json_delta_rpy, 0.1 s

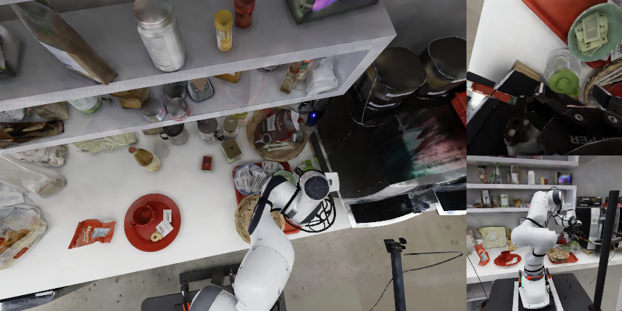R 577 -496 167, 19 -27 -94, 77 64 -3, 88. Camera 456 -149 1209, 25 -4 -97, -15 -99 1

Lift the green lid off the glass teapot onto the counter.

{"arm": {"position": {"x": 0.0, "y": 0.4, "z": 0.6}, "rotation": {"roll": -0.1, "pitch": -0.2, "yaw": 0.1}}}
